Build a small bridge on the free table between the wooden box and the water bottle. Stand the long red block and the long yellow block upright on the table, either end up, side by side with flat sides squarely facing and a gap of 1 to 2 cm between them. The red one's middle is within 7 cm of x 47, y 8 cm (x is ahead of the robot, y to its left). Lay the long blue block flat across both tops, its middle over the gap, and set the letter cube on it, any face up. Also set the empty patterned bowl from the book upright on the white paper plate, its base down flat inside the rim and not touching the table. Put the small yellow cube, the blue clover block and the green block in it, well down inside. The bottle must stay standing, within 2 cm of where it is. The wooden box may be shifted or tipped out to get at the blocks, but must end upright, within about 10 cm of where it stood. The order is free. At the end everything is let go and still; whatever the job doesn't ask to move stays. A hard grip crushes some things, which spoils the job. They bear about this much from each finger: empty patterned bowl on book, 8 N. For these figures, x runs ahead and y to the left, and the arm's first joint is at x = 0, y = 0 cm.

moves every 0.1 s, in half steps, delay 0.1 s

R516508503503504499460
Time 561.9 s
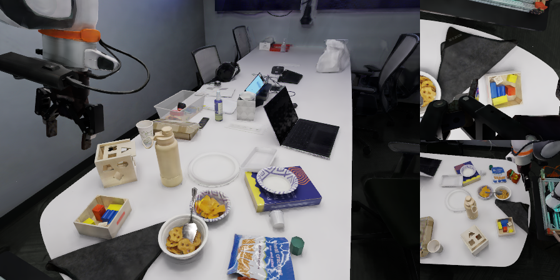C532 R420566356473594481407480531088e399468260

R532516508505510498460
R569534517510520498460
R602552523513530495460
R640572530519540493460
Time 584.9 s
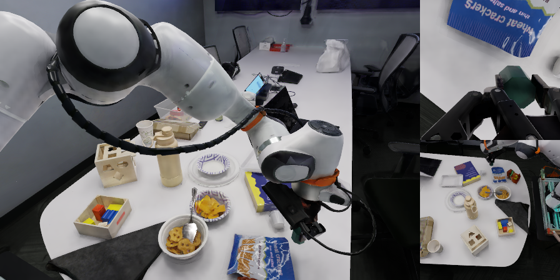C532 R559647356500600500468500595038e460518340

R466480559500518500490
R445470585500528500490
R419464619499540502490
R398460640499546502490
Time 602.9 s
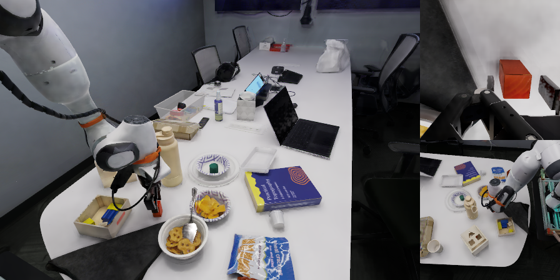C532 R447657395500600500500500600055e407496349

R460402482495474496500
R423412475493456497500
R384438466488434492500
R365460457485418489500
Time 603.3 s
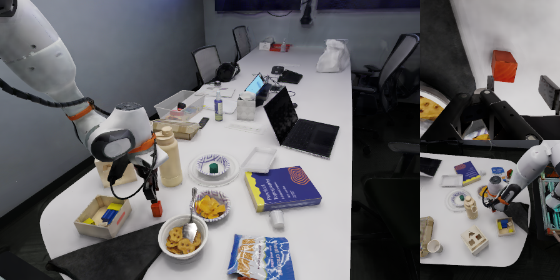C532 R442646397504600501480500598055e401489343

R361472453483404485500
R366476456483398483500
R374476457481396484500
R380474460481396484500
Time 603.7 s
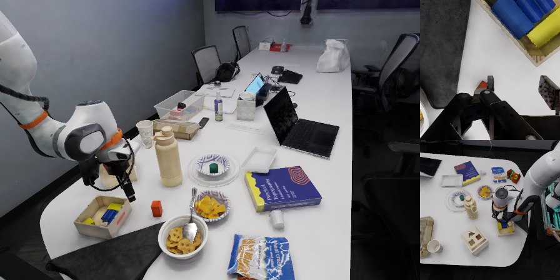C532 R420644394513599496435511575055e389486337

R393474464480404486500
R404476464479412488500
R426492464481428489500
R445506466483442490500
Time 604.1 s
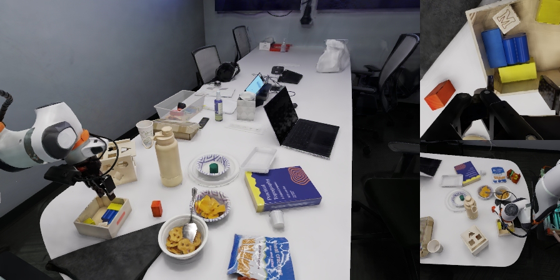C532 R402643393521598497409520536055e380485332

R474518470486464491500
R495526473488480492500
R507522479492490494500
R510514487494494495500
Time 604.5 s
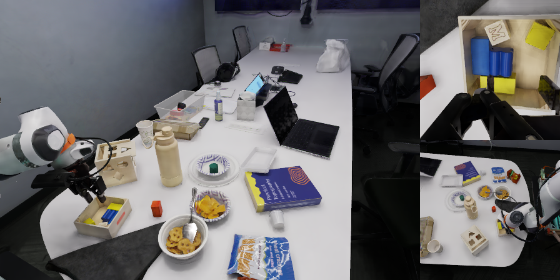C532 R398646389523597496405523522055e376486331

R509504495497496497500
R507500499
R507498499
R507498499
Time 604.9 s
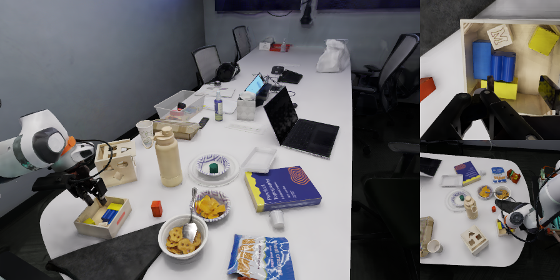C532 R398647389524597496405524521055e375487332

R507498499
R505498498
R503498497
hold
